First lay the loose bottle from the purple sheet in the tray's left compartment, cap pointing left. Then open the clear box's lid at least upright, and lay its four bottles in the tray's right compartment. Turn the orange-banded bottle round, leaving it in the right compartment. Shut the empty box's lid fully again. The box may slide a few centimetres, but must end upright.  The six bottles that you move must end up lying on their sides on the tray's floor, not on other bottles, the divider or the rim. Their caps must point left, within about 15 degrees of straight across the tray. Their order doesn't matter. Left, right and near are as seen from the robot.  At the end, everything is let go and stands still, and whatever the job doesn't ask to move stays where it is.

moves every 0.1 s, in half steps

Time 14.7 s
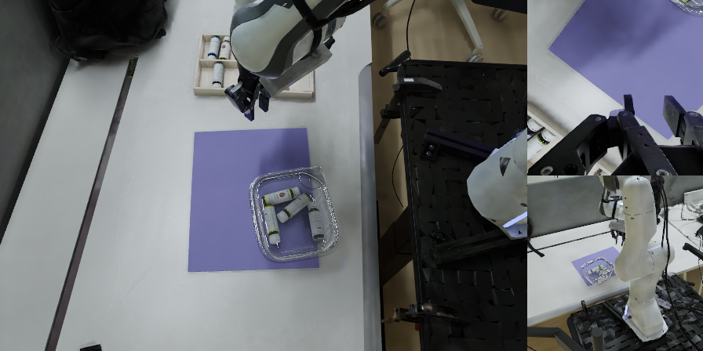C563 R491679373496599486429488430030e569535340

R615436354491430517500
R608440365491434517500
R592448390493446516500
R578456410494454515500
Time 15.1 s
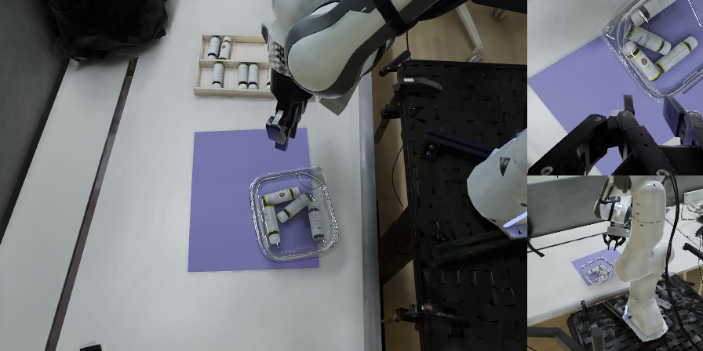C563 R504672353495598479457478412030e587527338

R559466437498468513500
R544476457499476510500
R528486477501488506500
R518492492502494503500
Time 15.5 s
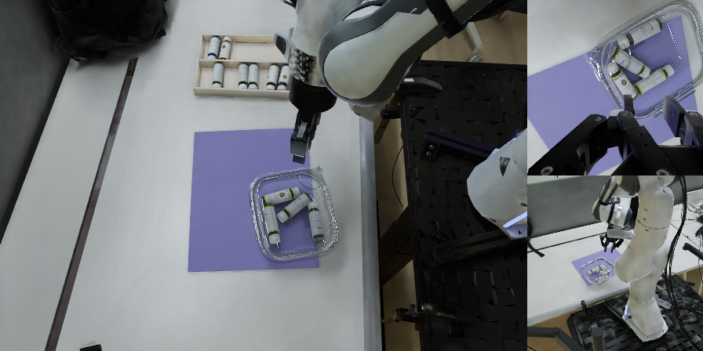C563 R510668345493597476469475408030e597525338

R509496500
R506498503
R505498504
R503498505
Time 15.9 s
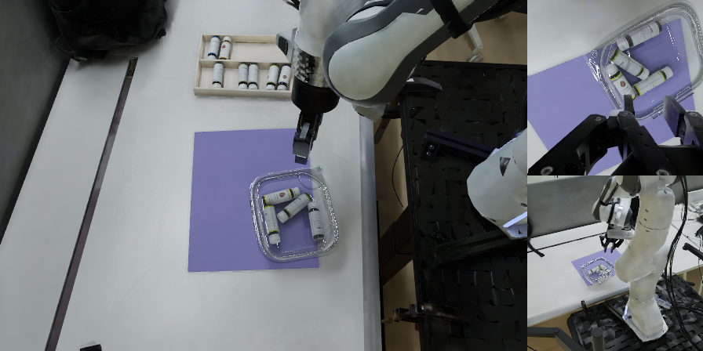C563 R510668345493597476470475408030e598525338

R503498505
R502498503
R502498503
hold
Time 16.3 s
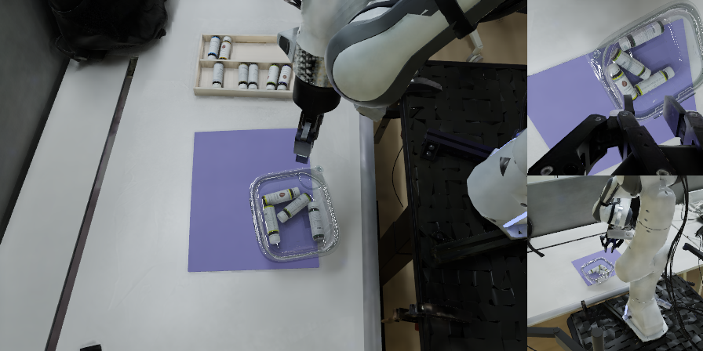C563 R511668345493597477470476408030e598525338

hold
hold
hold
hold
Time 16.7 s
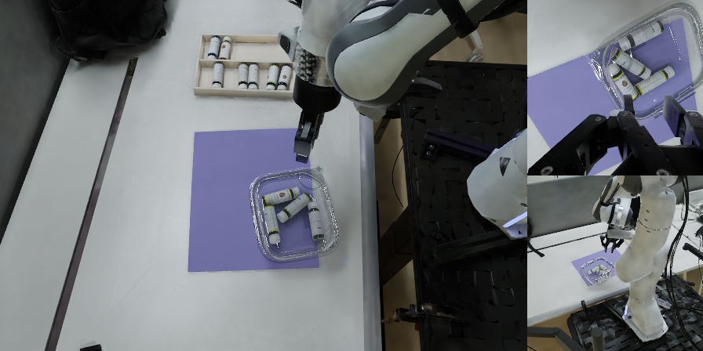C563 R511668345493597477470476408030e599525339

R507514508492500502540
R513528515485500506540
R529556532467500512540
R538582547456500516540
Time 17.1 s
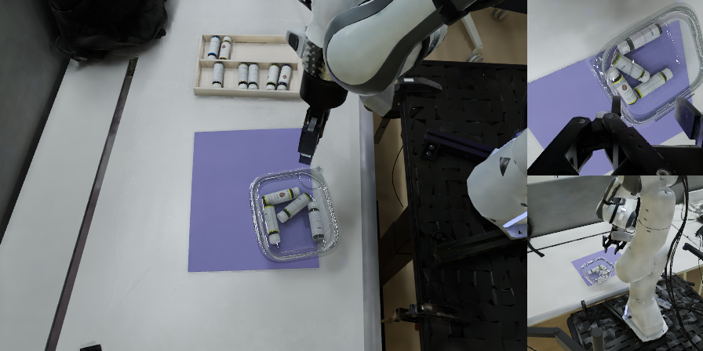C563 R514671347489594468469466411055e596526340

R545602559447498516531
R546614568442498519522
R532612574445498520514
R521610578450500521505
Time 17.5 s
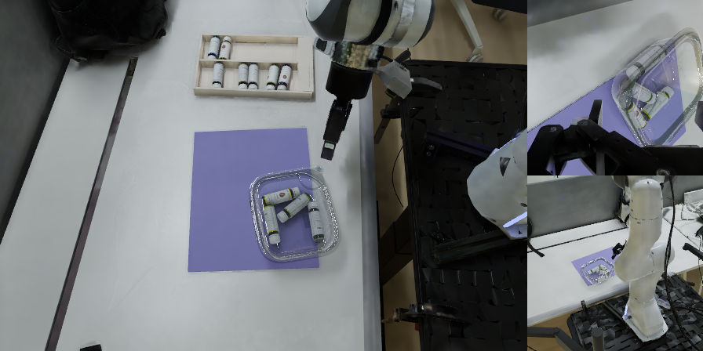C563 R525683354482580443472440425081e579531344

R504608560461498517500
R492606539474498515500
R480594518484498512500
R471582502491498508500
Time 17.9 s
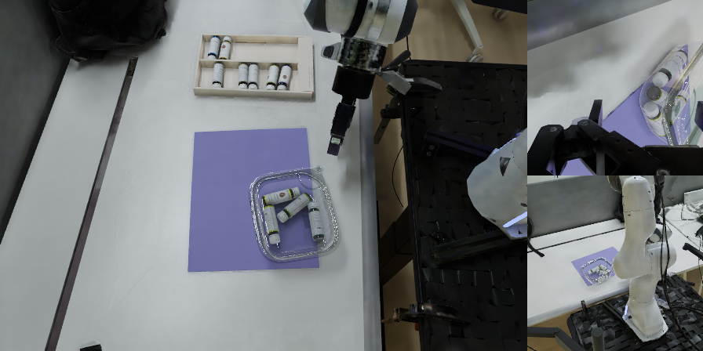C563 R528696360479572433475430433081e560542351

R468562495493498508500
R469546497496500509500
R470532501494502510500
R474526503494504510500
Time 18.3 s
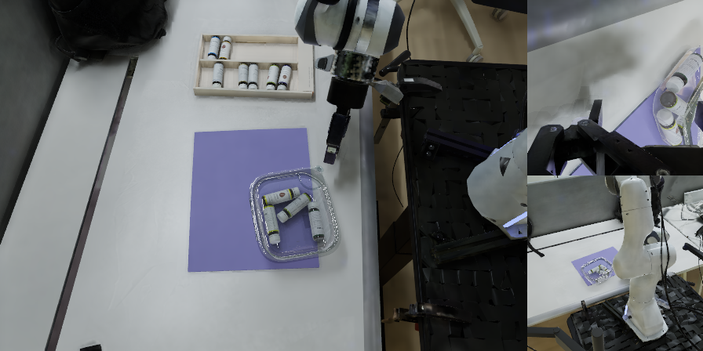C563 R527701359481571433475430433081e554547352

R476524502494504510500
R476524502496504509500
R477524499496504509500
R477522499496502509500
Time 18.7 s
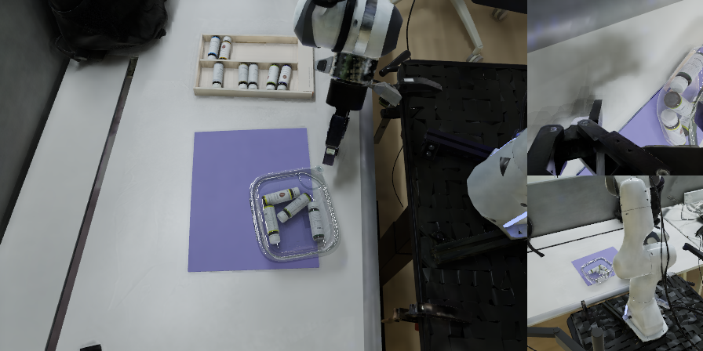C563 R527703359481571432475430433081e553549352

R477520499497502511500
R478518501497504511500
R479516503497504511500
R479514503496504509500
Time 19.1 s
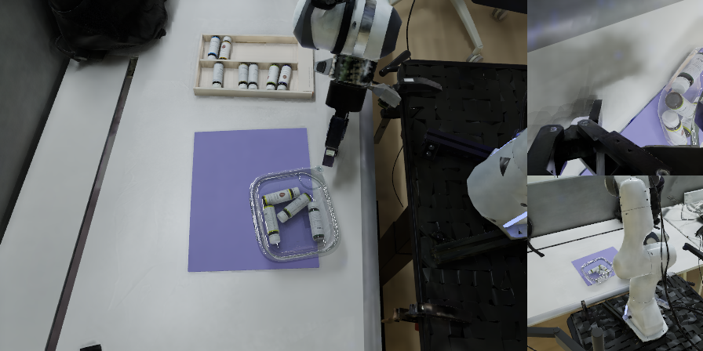C563 R527704359480571432476430433081e552549353

R479514503496504509500
R483512503495502507500
R489510501497502506500
R500500500500500500500
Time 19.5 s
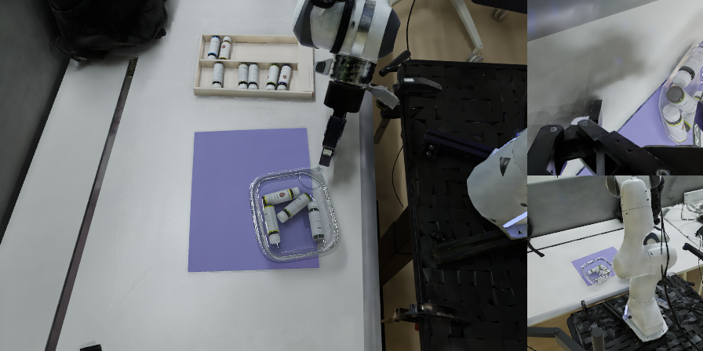C563 R525704359477570432477428434081e552550354

R500500500
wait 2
R497498495
R493494492500498500500
R492494486
R491494480
